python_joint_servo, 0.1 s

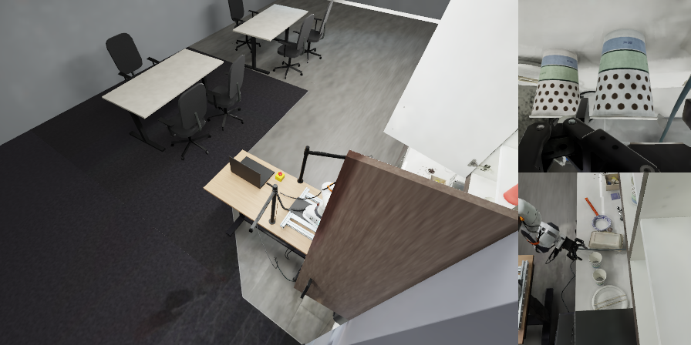R joints 36 21 8 -140 -103 123 157, 473 231 104, 80 -33 -50, 38 93 -1, 89. Camera 152 -1082 1880, -37 50 -78, 81 59 0
arm.servo_j([0.627, 0.360, 0.141, -2.448, -1.800, 2.148, 2.735])
arm.gripper.move(0.089)

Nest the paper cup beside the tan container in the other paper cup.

arm.servo_j([0.628, 0.345, 0.135, -2.457, -1.801, 2.152, 2.734])
